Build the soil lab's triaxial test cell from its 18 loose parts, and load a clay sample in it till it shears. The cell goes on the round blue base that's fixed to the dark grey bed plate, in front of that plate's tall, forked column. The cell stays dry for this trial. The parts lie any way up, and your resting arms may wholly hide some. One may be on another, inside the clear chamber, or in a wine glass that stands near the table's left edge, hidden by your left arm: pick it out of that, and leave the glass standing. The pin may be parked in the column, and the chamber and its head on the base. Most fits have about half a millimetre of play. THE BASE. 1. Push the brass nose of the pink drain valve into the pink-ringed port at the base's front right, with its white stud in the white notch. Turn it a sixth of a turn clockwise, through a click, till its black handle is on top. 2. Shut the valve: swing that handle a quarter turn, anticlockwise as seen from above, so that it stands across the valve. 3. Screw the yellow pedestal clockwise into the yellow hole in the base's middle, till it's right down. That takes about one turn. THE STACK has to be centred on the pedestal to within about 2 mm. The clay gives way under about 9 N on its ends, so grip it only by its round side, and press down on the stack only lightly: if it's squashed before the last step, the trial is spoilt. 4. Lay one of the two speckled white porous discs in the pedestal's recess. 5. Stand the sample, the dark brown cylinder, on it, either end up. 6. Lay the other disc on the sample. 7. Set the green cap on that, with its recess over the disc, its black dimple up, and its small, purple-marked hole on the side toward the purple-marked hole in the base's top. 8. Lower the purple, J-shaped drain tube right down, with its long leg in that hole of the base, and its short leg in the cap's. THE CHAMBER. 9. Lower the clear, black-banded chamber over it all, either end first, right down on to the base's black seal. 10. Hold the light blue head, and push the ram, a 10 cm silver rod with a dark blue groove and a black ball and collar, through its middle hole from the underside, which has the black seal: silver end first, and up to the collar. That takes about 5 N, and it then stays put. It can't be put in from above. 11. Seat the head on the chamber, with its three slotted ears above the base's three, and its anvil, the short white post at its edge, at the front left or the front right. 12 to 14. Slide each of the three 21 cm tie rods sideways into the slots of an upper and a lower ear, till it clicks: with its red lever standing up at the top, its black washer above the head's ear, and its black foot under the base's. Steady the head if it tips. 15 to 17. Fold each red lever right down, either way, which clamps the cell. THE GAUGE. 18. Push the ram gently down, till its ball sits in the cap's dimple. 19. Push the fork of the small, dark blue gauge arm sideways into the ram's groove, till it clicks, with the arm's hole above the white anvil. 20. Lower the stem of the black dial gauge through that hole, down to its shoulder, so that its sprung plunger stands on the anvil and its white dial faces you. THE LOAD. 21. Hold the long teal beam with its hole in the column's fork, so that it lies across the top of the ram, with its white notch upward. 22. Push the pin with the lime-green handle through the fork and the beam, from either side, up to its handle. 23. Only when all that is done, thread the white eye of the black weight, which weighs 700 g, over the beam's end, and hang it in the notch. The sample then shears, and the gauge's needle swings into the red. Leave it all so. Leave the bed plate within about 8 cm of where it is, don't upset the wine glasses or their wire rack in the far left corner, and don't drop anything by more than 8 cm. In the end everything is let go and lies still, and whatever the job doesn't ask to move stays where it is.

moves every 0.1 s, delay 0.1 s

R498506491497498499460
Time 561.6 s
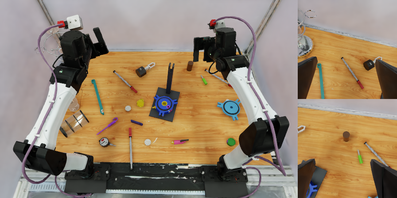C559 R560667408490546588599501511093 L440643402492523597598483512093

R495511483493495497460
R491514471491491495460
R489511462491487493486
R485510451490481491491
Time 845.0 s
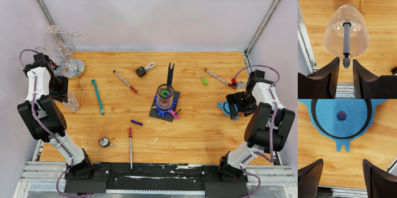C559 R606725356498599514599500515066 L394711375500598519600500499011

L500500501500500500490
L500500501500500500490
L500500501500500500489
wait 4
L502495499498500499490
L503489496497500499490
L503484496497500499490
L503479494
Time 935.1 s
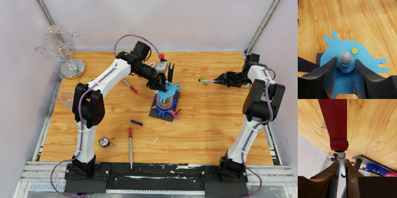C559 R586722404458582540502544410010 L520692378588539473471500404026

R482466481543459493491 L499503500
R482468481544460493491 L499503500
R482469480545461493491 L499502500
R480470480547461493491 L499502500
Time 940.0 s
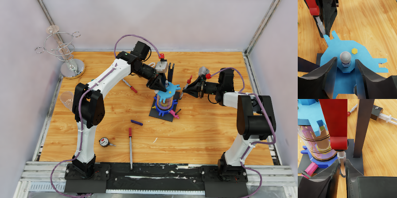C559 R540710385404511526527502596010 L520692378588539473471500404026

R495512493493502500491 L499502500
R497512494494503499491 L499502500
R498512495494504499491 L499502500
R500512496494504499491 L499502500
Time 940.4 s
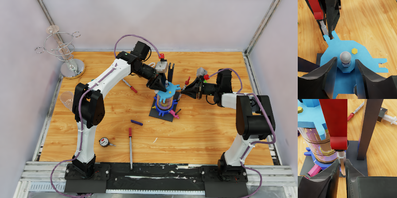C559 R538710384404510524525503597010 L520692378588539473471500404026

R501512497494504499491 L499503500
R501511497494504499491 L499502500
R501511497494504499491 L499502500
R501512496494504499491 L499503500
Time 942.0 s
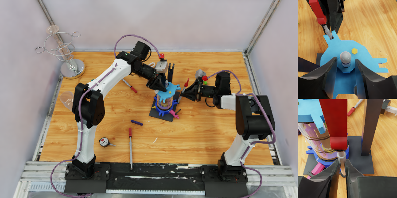C559 R538713383405513527528509595010 L520692378588539473471500404026

R499498501 L499502500
R502499502501500500491 L499502500
R504499503500501500491 L499503500
R504499503 L499502500
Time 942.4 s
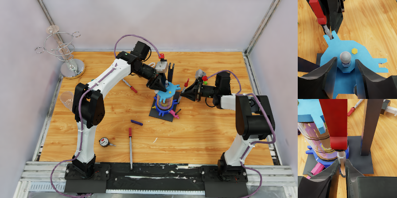C559 R538713383405513527528509596010 L520692378588539473471500404026

R503499502 L499502500
R503498503 L499502500
R503498503 L499502500
R503498503 L499502500
R503498503 L499502500
R503498503 L499502500
R502498503 L499502500
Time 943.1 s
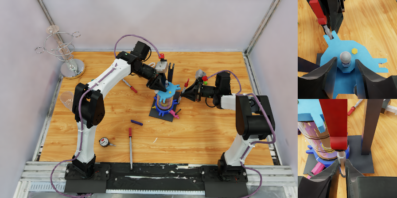C559 R538713383405514527529509595010 L520692378588539473471500404026

R501498502 L499503500
R500498501 L499502500
L499502500
L499502500
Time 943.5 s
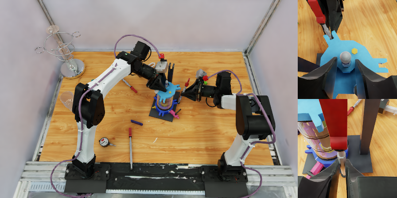C559 R538713383405513528529509595010 L520692378588539473471500404026

L499502500
R497498500 L499503500
R494498500501500500491 L499502500
R492498500 L499502500
R490498499 L499502500
R490498499 L499502500
R489499498501501501491 L500502500
R488500497 L499502500
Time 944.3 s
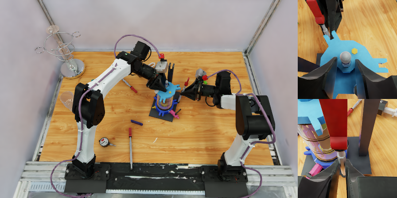C559 R537712384405513528529508595010 L520692378588539473471500404026

R488501496 L499503500
R489504493499500501491 L499502500
R489505491 L499502500
R490502490498498501491 L499502500
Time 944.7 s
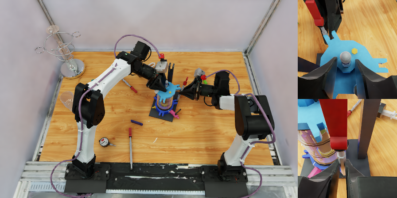C559 R536712385405512530531507595010 L520692378588539473471500404026

R489499489497498500491 L499502500
R489497489497498500491 L499503500
R489495489498497501491 L499503500
R489494489498497501491 L499502500
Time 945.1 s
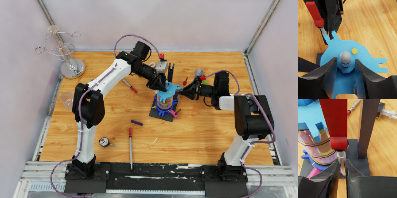C559 R536712385406513531532507594010 L520692378588539473471500404026

R489493489499497501491 L499503500
R490493489499497501491 L499502500
R490493489499497501491 L499502500
R490493489499497501491 L499502500
R490493489499497501491 L499502500
R490494489499496501491 L499502500
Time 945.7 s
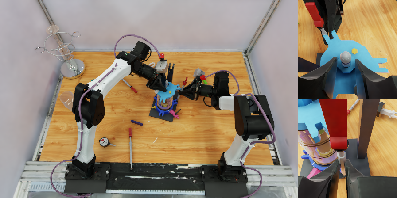C559 R536712385406514532533507594010 L520692378588539473471500404026

R491494489499496502491 L499502500
R492495490499495502491 L499502500
R495497491498496502491 L499503500
R495497491498496502491 L499502500
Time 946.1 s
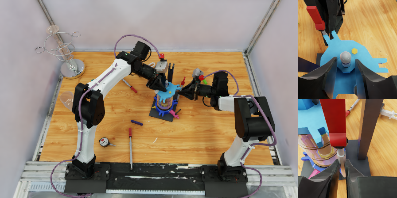C559 R535711385406514532533506594010 L520692378588539473471500404026

R496497492498496502491 L499502500
R503501497499498501491 L499502500
R511504502500500499491 L500502500
R515505503 L499503500
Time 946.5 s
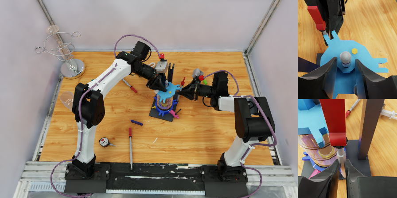C559 R535712384406514532533506594010 L520692378588539473471500404026

R518505505 L499502500
R520504509501502500491 L499502500
R522503515502505499491 L499502500
R520503515502505499491 L499502500
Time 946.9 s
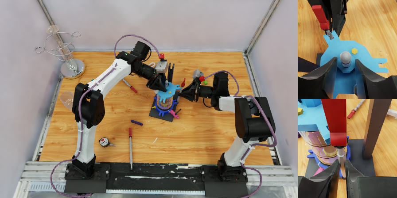C559 R535712382405514528529508595010 L520692378588539473471500404026

R518503515502505498491 L499502500
R516503516502505498491 L499502500
R516503516502506498491 L499503500
R516503516503506498491 L499503500
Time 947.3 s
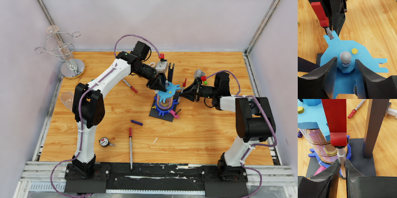C559 R536712382405513528529509595010 L520692378588539473471500404026

R516503516503506498491 L499503500
R514503516503505498491 L499502500
R510504513502504498491 L499503500
R505507508501503498491 L499502500
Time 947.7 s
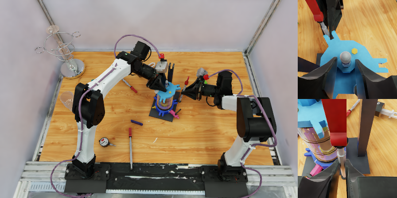C559 R539710385406512531532506595010 L520692378588539473471500404026

R502509503 L499502500
R501507501 L499502500
R501505501 L499502500
R501504500 L499502500
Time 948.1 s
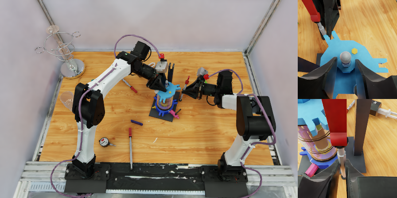C559 R540711386406513532533505594010 L520692378588539473471500404026

R500503499 L499502500
R500503498 L499502500
R500503498 L499502500
R499502497 L499502500
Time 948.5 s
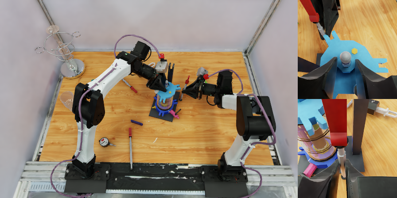C559 R540712387407514533534505594010 L520692378588539473471500404026

R499502497 L499502500
R499501498 L499502500
L499502500
L499502500
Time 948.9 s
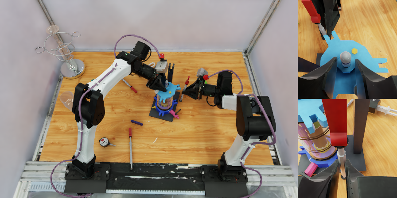C559 R540712386407514533534506594010 L520692378588539473471500404026

L499502500
R499496499501498502491 L499502500
R498494497502497504491 L499502500
R498494496502496505491 L499502500
R497495494502495506491 L499502500
R498497494501495506491 L499502500
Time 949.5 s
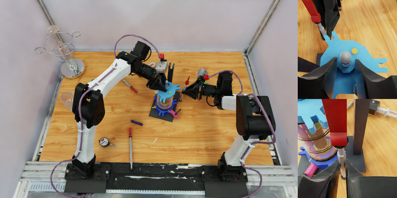C559 R540712386406512533533506594010 L520692378588539473471500404026

R499498494501496505491 L499502500
R496499493500496504491 L499502500
R493500493500496502491 L499502500
R494499494500497502491 L499502500
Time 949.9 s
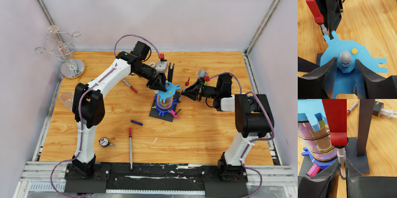C559 R539713384405509531532508595010 L520692378588539473471500404026

R495499495500497501491 L499502500
R497499496 L499502500
R497498497 L499502500
R497498497 L499502500
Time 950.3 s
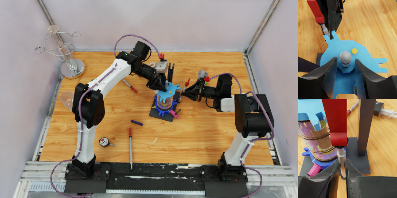C559 R539713384405509531532508595010 L520692378588539473471500404026

R497498497 L499503500
R497498497 L499503500
R497498497 L499502500
R497499498 L499502500
L499502500
L499502500
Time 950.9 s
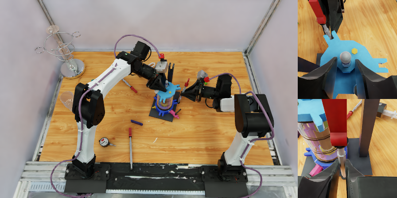C559 R538713383405508529530508595010 L520692378588539473471500404026

L499502500
L499502500
L499502500
R498499500 L499502500
R496500499500499500491 L499503500
R495500499 L499502500
R494500499501498500491 L499502500
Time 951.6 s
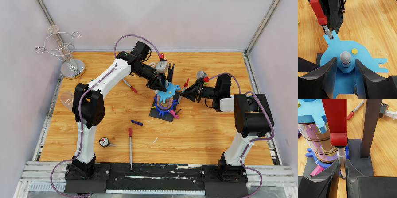C559 R537713383404508528529509595010 L520692378588539473471500404026

R495500500 L499502500
R495499500 L499502500
R497498501 L499502500
R498498502 L499502500
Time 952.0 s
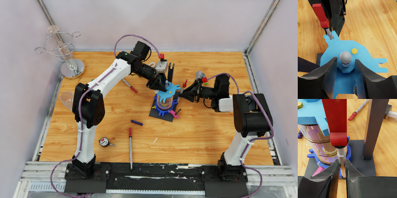C559 R535713382404508526527508596010 L520692378588539473471500404026

R499499502 L499502500
R500499502 L499502500
R500499502 L499502500
R500499502 L499502500
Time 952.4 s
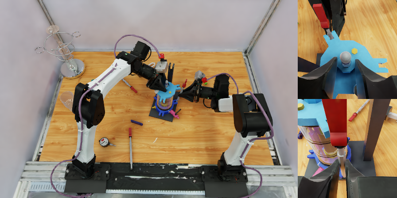C559 R535713382404508526527508596010 L520692378588539473471500404026

R500499502 L499502500
R500499502 L499502500
R500499502 L499502500
L499502500
L499502500
L499502500
L499502500
L499502500
L499502500
L499502500
L499503500
L499503500
R498499501500499500491 L499503500
R497500500 L499502500
R495500499 L499502500
R494501498500498500491 L499502500
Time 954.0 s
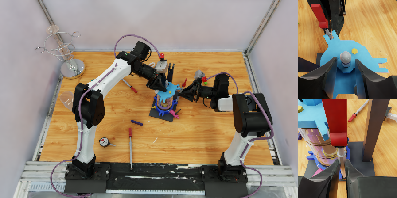C559 R535712383404508526527508596010 L520692378588539473471500404026

R494499498 L499502500
R495496498502498500491 L499502500
R498495498 L499502500
R499494498503499500491 L499502500
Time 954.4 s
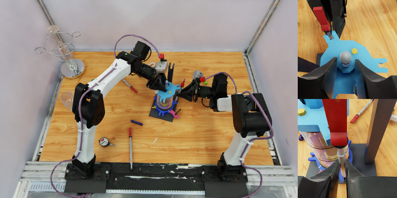C559 R533712382403508525525508596010 L520692378588539473471500404026

R500494498 L499502500
R500494499 L499503500
R500494498 L499503500
R500494498 L499502500
R500494498 L499502500
R500494498 L499502500
R500494498 L499502500
R500495499 L499502500
R500495499 L499502500
R500496499 L499502500
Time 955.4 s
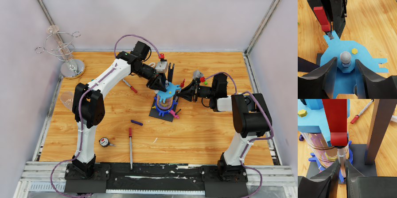C559 R533712382403508524525507597010 L520692378588539473471500404026

R500496499 L499502500
R500496499 L499503500
R500497499 L499502500
R500497499 L499502500
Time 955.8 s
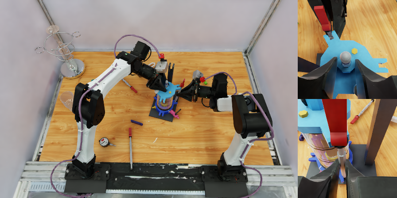C559 R533711382403508524525507597010 L520692378588539473471500404026

R500498499 L499503500
R500498499 L499502500
R500498499 L500502500
L499502500
L499503500
L499502500
R500502500499500499491 L499502500
R500505499498501497491 L499503500
R499504499498501497491 L499502500
R498504500497501496491 L499502500
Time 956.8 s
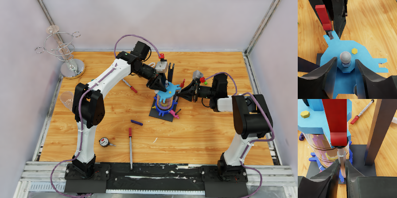C559 R533711381403509524525505597010 L520692378588539473471500404026

R498503500497501496491 L499502500
R498503501496501496491 L499502500
R497502501496500496491 L499502500
R496502500496499497491 L499502500
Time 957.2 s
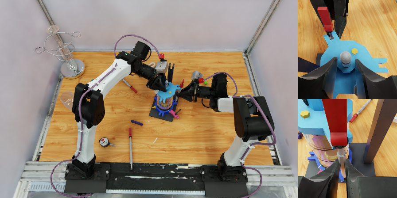C559 R533711381404512526527504596010 L520692378588539473471500404026

R496502500497499496491 L499503500
R496502500497499496491 L499502500
R495502499498499496491 L499502500
R495502499498499496491 L499502500
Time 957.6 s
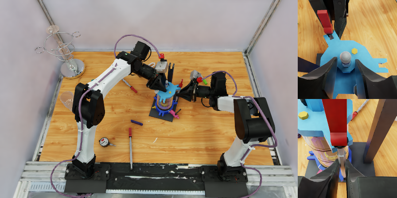C559 R532711382405515527527503596010 L520692378588539473471500404026

R494502499499499495491 L499503500
R494502498499498495491 L499503500
R493501498499498495491 L499502500
R492501498499497496491 L499503500
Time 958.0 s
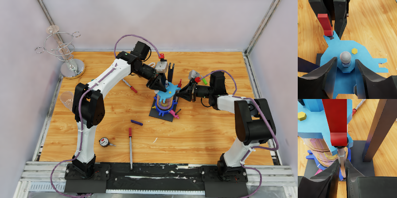C559 R532711382406519528529502596010 L520692378588539473471500404026

R492499498500497497491 L499503500
R491497498500497498491 L500502500
R492496498500497499491 L500502500
R493497499500496499491 L499502500
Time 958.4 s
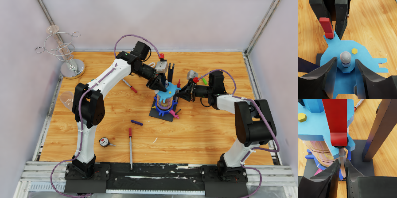C559 R531712382407521528529500596010 L520692378588539473471500404026

R493496499500496500491 L499502501
R493496499500496500491 L500502500
R493497499500496500491 L500502500
R493497499500496500491 L499502500
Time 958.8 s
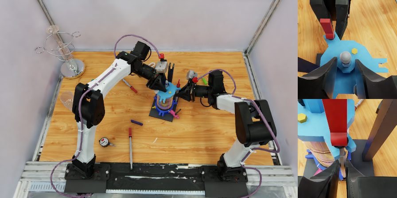C559 R531712382407522528529500596010 L520692378588539473471500404026

R494497499500497501491 L500502500
R496497499
R496498499
R496498499
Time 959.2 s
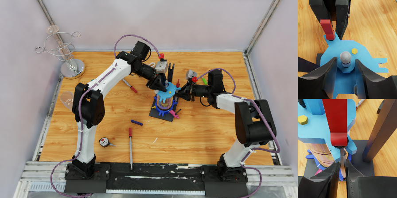C559 R530711382406523527528500596010 L520692378588539473471500404026

R497498500500499502491
R499498502500501502491
R498497502501501503491
R498498502501500503491
R498499501501500504491
R497499501501500504491
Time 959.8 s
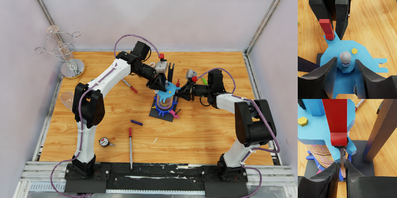C559 R530711382406522527528502596010 L520692378588539473471500404026

R498501500501500504491 L500502499
R498502499501500503491 L500502498
R499502499 L500502498
R499502499 L500502498
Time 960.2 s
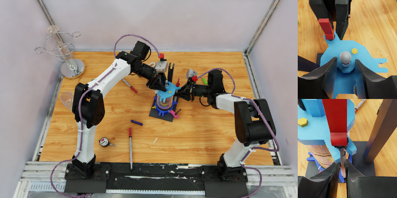C559 R530711382406521527529503596010 L520692378588539473471500404026

R499502499 L500502498
R499502499 L500502498
R499502499 L500502498
R499502499 L500502498
R499502499 L500502498
R499502499 L500502498
R502503500500501501491 L500502498
R505504501499501500491 L500502498
R504503501 L500502498
R504503501 L500502498
R504503501 L500502498
R504503501 L500502498
R504503501 L500502498
R504503501 L500502498
R504503501 L500502498
R504503501 L500502498
R504503501499501500516 L500502498
R503503501500501500516 L500502498
R502503500500501500514 L500501499
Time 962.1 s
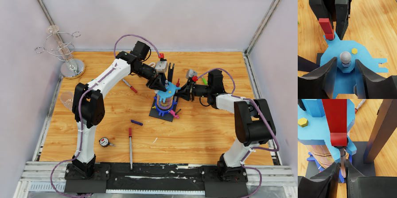C559 R529709382405518525526502597023 L520692378588539473471500404026

R504509501497503498500
R505513500495505497500 L500501499
R505514500495505497500 L500501499
R505514500495505497500 L500502499
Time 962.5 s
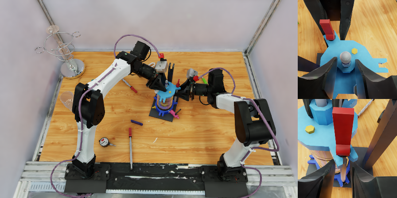C559 R529708382405517525525499597024 L520692378588539473471500404026

R505513499495504497500
R504512498495503497500
R503510498496502498500
R502507498497501499500
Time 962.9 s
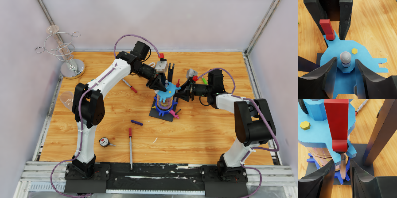C559 R530711382406520527528503596024 L520692378588539473471500404026

R501503499
hold
hold
hold
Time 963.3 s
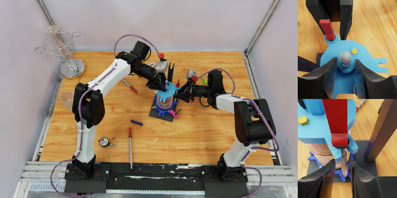C559 R530712381406521527529504596024 L520692378588539473471500404026

hold
L499499499
L499496499500500499490
L499496499
L500496498
L500497498
L500497499
L500497499
L500497499
L500497499
L500497499
L500497499
L500497499
L500497499
L500497499
L500497499
L501497498500500500522
L502497496500501500522
L502497497500501500521
L501495497
